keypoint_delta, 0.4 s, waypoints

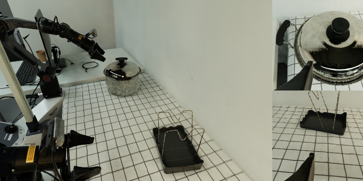R -124 387 271, 87 36 34, 38 -4 -93, 100. L -187 305 833, 75 64 15, 20 0 -98, 100. Camera 534, 0 54 84, 100 0 0

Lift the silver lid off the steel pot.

L501499500500500504501500495
